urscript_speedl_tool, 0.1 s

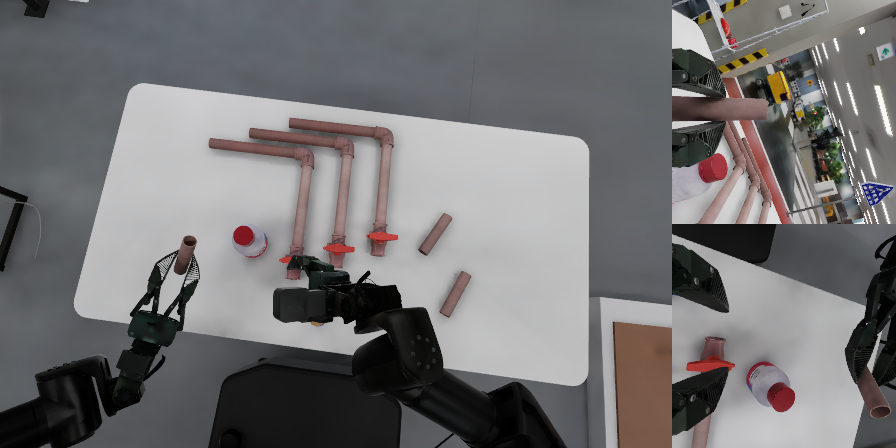R -92 822 48, -58 80 16, 1 -18 98, 62. L -293 784 101, 30 6 95, 89 33 -31, 25. Camera 964, 0 98 21, 100 0 0

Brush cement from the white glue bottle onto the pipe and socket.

speedl(in_tool([0.050, 0.069, 0.027, -0.28, 0.46, 0.38]), a=5) # right
rq_move(76) # right
speedl(in_tool([0.000, 0.000, 0.000, 0.00, 0.00, 0.00]), a=5) # left
rq_move(255) # left
